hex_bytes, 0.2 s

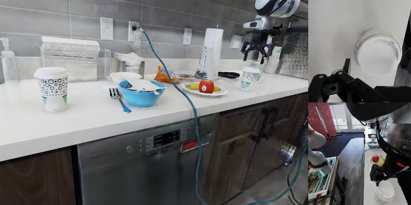R 545 91 986, 0 100 2, 59 2 -80, 89. Camera 247, 3 35 94, 100 -9 0

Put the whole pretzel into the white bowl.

806804805800800800000
